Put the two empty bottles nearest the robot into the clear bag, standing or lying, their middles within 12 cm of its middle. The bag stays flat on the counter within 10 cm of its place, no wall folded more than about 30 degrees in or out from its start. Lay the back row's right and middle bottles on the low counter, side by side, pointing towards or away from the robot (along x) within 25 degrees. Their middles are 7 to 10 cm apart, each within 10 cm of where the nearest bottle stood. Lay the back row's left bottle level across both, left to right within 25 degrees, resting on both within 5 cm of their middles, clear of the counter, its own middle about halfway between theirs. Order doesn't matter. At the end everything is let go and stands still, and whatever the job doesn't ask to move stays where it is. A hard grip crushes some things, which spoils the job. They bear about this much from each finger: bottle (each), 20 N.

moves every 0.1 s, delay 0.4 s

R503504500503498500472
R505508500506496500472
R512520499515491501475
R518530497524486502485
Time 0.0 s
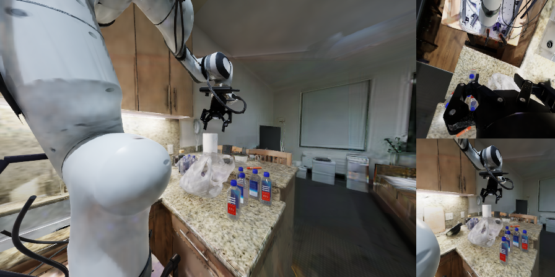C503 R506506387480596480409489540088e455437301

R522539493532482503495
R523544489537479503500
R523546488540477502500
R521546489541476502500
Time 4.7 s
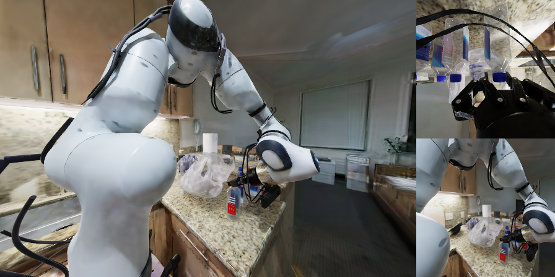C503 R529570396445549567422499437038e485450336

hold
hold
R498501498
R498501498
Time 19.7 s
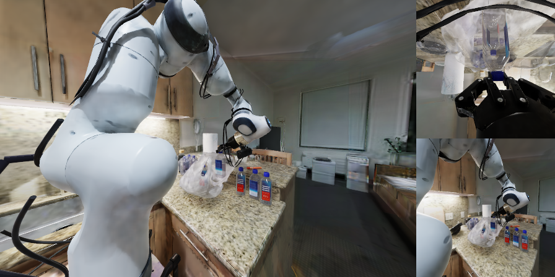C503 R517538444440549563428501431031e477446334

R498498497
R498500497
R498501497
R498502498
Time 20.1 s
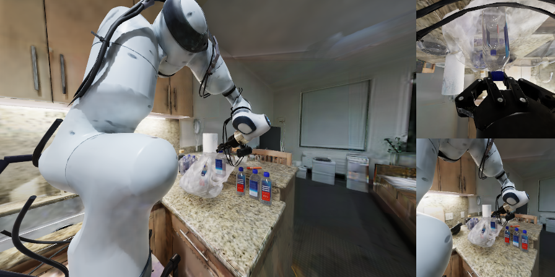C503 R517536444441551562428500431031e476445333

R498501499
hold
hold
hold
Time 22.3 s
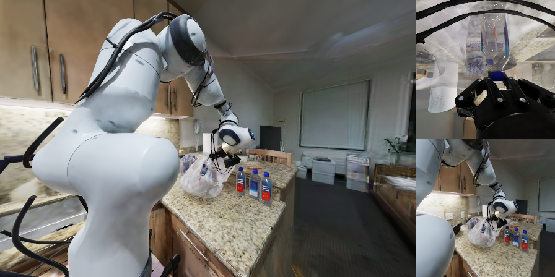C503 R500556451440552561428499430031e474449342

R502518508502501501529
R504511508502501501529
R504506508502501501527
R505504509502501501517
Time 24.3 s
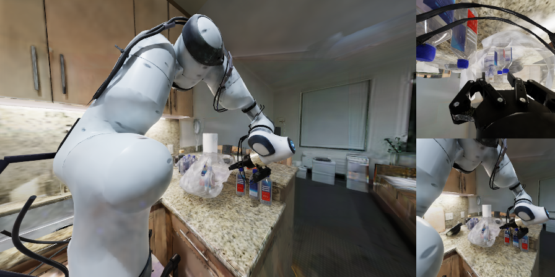C503 R544560425454546576416504446060e489453339

R558506479514536505500
R553507492511532505500
R538507502507522503500
R527505507505515502500
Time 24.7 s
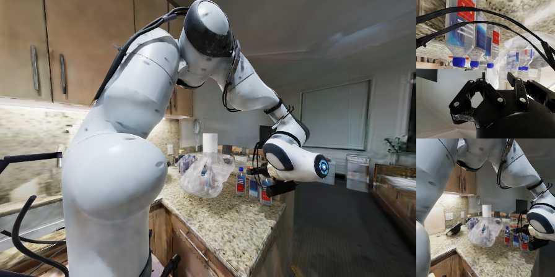C503 R567561411488530594401505485060e494453334

R514503506503508501500
R509500503501504501500
R505499501
R504498500
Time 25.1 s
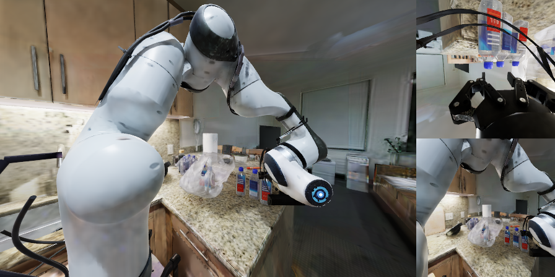C503 R581563409514520597401501515060e497455335

R503498501
R502499501
R502499501
hold
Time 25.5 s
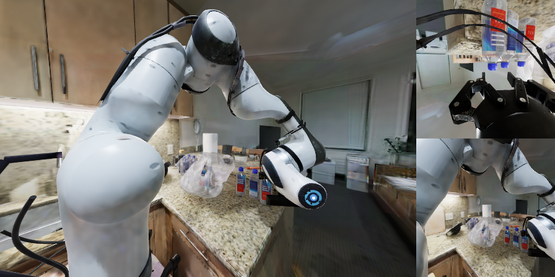C503 R583563410517519597402500518060e498456336

hold
hold
hold
hold
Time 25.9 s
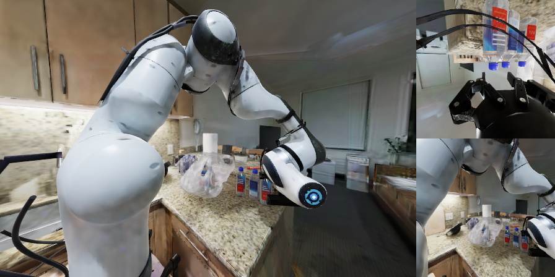C503 R583563410518520596402501518060e498456336

R502503507
R503506516
R506513529
R509519539
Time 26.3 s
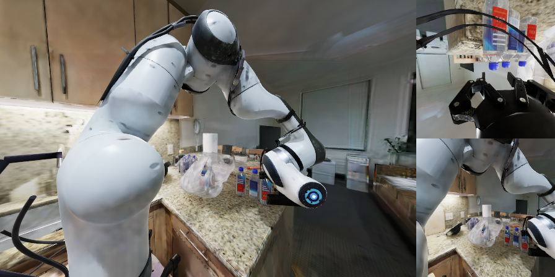C503 R583563410518520596402500518060e498456336

R509520537
R508520532
R506515520499498499470
R504510511499499499470
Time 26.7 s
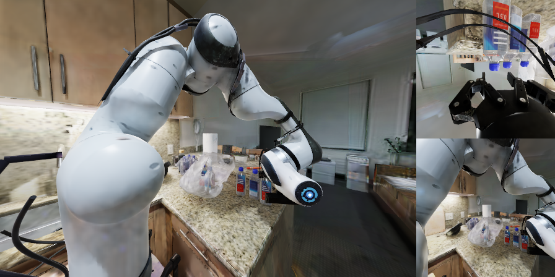C503 R584564416519519596402500519060e499458338

R503505504499499499473
R502502502499499500483
R501501501499499500493
R500502501
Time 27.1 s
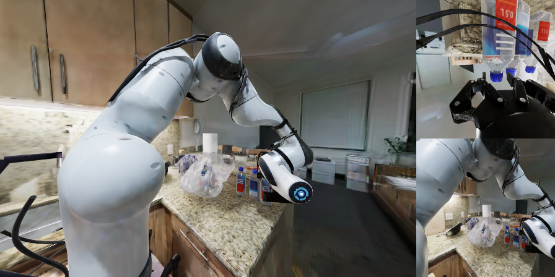C503 R586568423517519597402500518048e501462342

R499502501
R499503500
R498502500
R498502500
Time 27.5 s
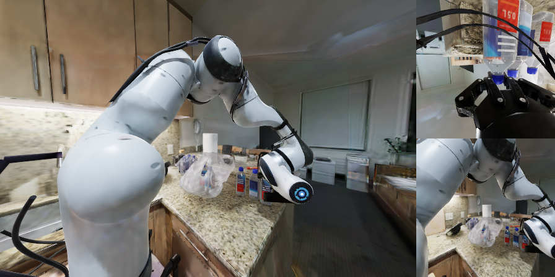C503 R587568424518519597402500518031e501463343

R498501500
R499501500
R498494497
R497487494
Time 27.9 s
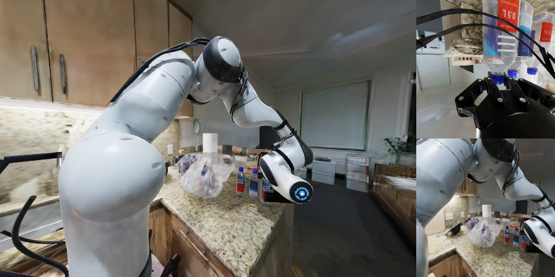C503 R587569424517520597402500518031e501463343

R490484490495500503500
R483480487490501506500e472471485
R469485484480502512500e459461480
R455489482473503517500
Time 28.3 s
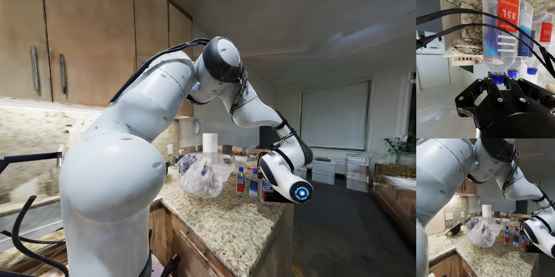C503 R587569424517520596402500517031e500463343

R443493480467504521500
R437497478465505523500
R434503477464505524500
R436509477466505523500
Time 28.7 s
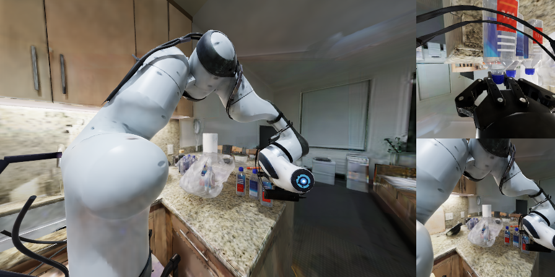C503 R584569420515539591402493519031e494458342

R451508480475504517500
R452516481475505516500
R464513483482504512500
R456521482476504515500
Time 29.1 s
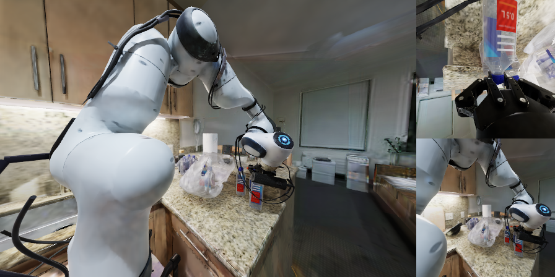C503 R567571416504573568406479528031e483450338

R448528483471504519500
R439537484465504523500
R442543488465505523500
R452547492465505521500
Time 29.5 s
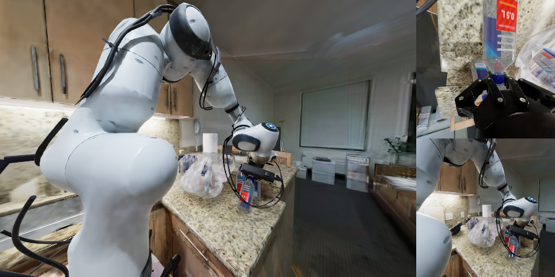C503 R556577413495587548411474537031e478448339

R470552494473503516500
R483555495479502512500
R493546495487501507500
R496536496493501505500e515524521
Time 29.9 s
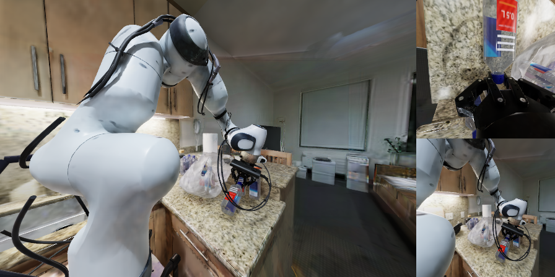C503 R538586410475595518419469550031e477452345

R496519499497501504500e512512508
R495506501500501504500
R497498501501501504500
R496495501501501503500
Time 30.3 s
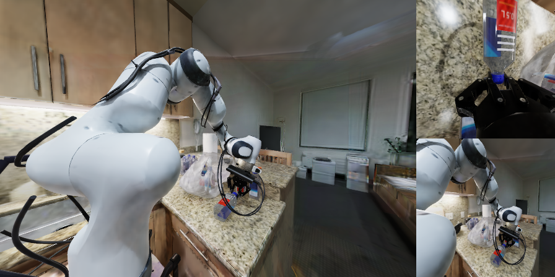C503 R535601408469595501421473556031e478461356

R495496500501501504500
R493497499501501504500
R493497499500500504500
R495496499
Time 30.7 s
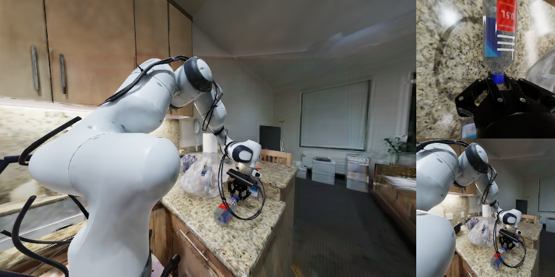C503 R535604409468595501422473556031e480464359

R496495499
R498496500
R498497499
R498498499
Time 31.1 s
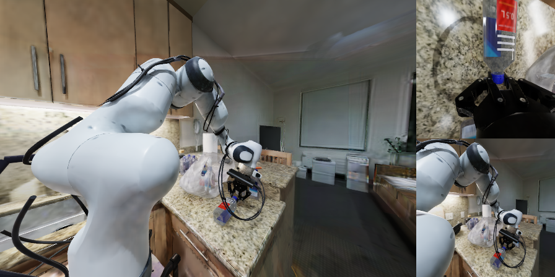C503 R534604409466594501423471557031e481464358

hold
hold
R499500498
R499501498
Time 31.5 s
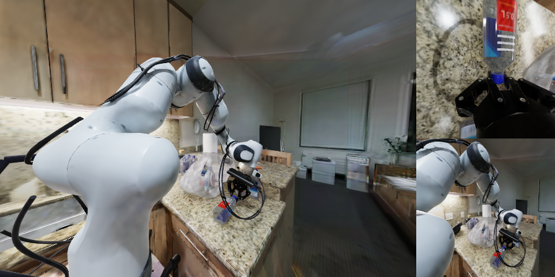C503 R534603409465594501423470556031e481463358

hold
hold
hold
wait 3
R501501500
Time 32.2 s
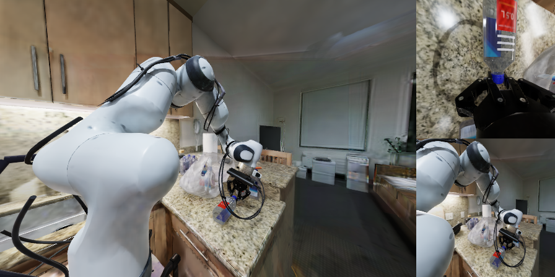C503 R533603409465593501423470557031e481463358

R501503500
R501507499
R501511498
R502512499
R503513500
R504512501501500499530
R505511502501500498530
R506511502502500498528
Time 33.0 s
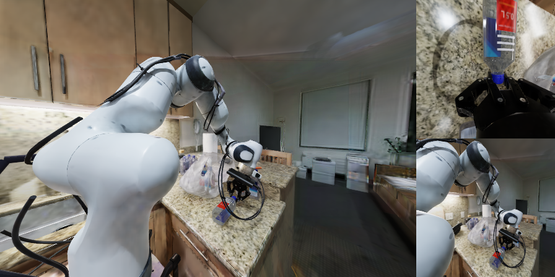C503 R532604408464593500423470557031e481463357

R505510503502500499518
R505510503501500499509
R505509503
R506501503
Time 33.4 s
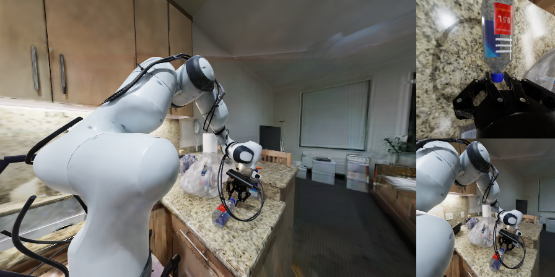C503 R532604407464593500423471557052e481463357

R506492504
R511473504506497499500
R517456505511494499500
R527446505521489498500
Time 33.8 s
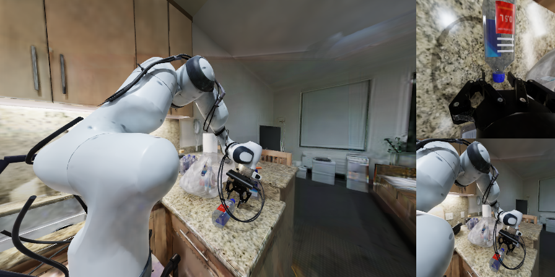C503 R533605407465594500423471557061e481463357

R533442504529485497500
R537444502535481497500
R537447501539478496500
R536452503541477496500
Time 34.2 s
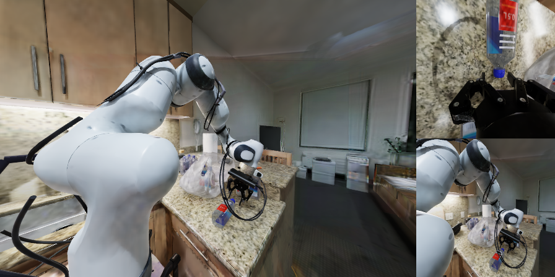C503 R538599409467594506419469550061e482461354

R534454506541476496500
R534457509542475496500
R536458513542474495500
R539462517542474495500
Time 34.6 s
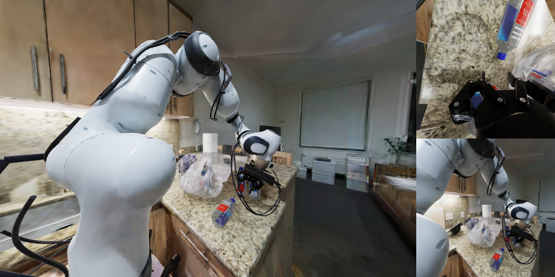C503 R552585410468588534410460519061e487456344

R542468519542474494500
R542477527541474494500
R541483533540475494500
R535490538535477495500
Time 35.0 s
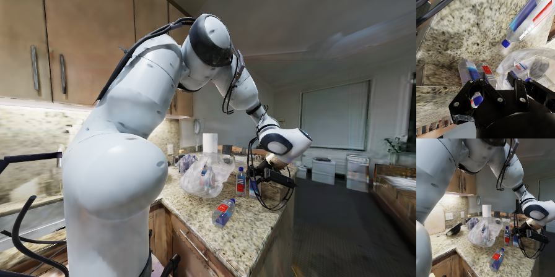C503 R562571410460570559409464481061e497457338

R530495540531479496500
R522498535523483497500
R516500528517486498500
R509500518510490499500
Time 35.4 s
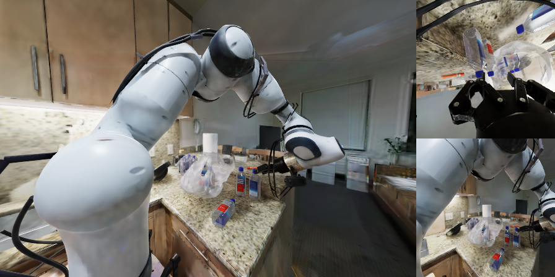C503 R573562416449546573415485450061e510467336

R505498511506493500500
R502497506503495500500
R500496504502496500500
R498497503502497501500
